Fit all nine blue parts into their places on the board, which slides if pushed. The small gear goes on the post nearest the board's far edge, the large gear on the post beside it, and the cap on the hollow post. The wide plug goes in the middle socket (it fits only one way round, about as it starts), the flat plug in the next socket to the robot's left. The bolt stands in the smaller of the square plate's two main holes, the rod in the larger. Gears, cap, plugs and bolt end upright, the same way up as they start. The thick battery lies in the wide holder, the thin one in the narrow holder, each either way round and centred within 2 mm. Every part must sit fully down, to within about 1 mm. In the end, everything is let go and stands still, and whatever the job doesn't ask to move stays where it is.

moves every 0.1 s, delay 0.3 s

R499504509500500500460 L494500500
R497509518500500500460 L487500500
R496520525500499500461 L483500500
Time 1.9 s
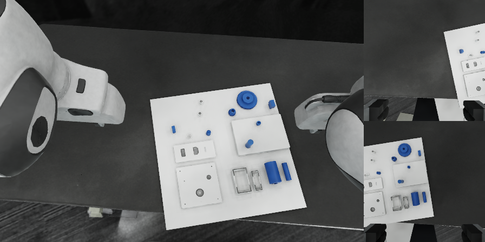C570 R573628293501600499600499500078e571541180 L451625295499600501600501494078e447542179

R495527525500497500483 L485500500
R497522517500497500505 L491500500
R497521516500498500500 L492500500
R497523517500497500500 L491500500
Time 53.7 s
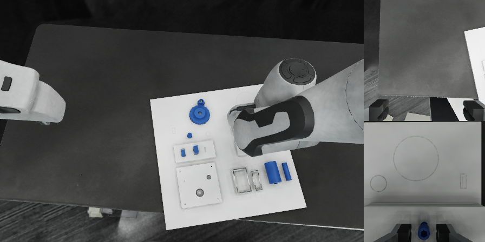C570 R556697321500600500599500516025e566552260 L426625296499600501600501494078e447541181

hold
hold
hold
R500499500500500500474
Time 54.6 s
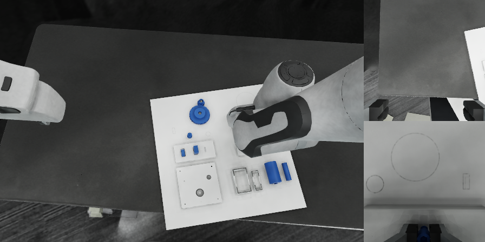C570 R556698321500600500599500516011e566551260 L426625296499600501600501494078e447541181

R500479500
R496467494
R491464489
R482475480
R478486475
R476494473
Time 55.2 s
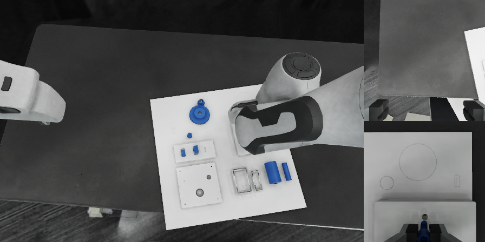C570 R555689320500600500599500516011e566547254 L426625296499600501600501494078e447541181

R487495485
R487497486
R483502481
R474505472
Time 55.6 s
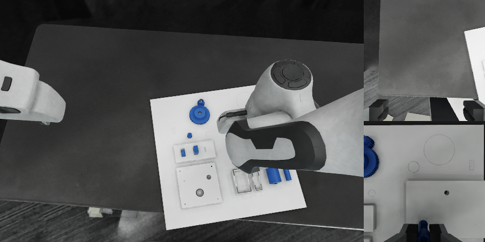C570 R545682310500600500599500516011e564542243 L426625296499600501600501494078e447541181

R482501482
R487503485
R485506483
R475510473
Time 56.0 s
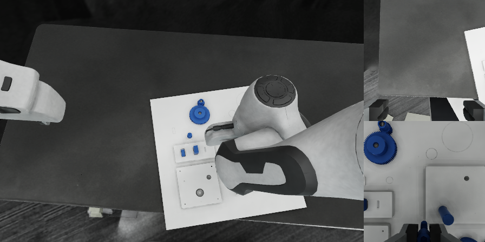C570 R537683302500600500599500516011e562541240 L426625296499600501600501494078e447541181

R482507482
R486508487
R487510487
R481512480
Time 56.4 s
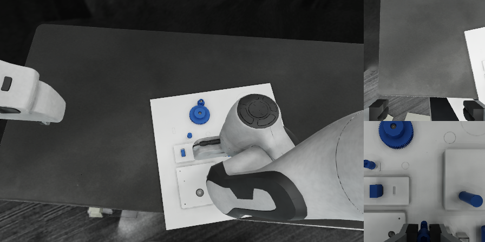C570 R531685294500600500599500516011e560541239 L426625296499600501600501494078e447541181

R483510483
R493504494
R495505497
R494506495
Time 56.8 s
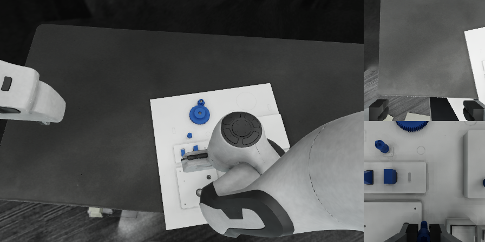C570 R524689287500600500599500516011e556542241 L426625296499600501600501494078e447541181

R492508493
R494507495
R497505497
R496504497
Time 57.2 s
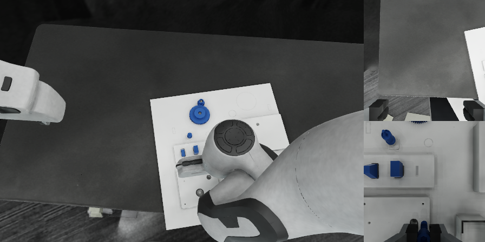C570 R521691284500600500599500516011e554543242 L426625296499600501600501494078e447541181

R495504496
R495505496
R497504498
R498502500
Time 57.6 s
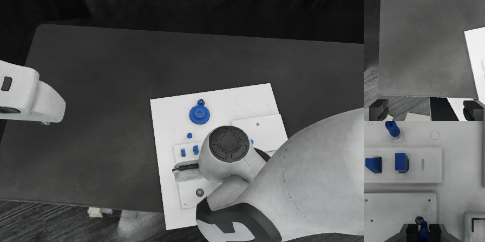C570 R520693283500600500599500516011e552544243 L426625296499600501600501494078e447541181

hold
hold
hold
hold
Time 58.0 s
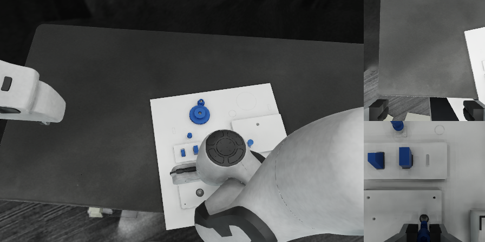C570 R519694282500600500599500516011e550545243 L426625296499600501600501494078e447541181

R500503501
R500507501
R500506501
R499504501
R499501500
R500502500
